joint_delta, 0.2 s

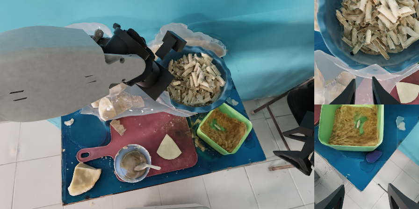R joints -46 -83 93 121 -57 -22 -1, 373 -275 109, 36 41 -84, 76 -65 1, 57. L joints 64 44 -93 -106 90 46 -27, 536 40 158, 30 -31 -90, -72 -69 -1, 22. Camera 287 66 581, 40 -4 -91, -4 -100 3

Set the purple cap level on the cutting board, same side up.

R500509504471540541552501 L493536495466525485463501
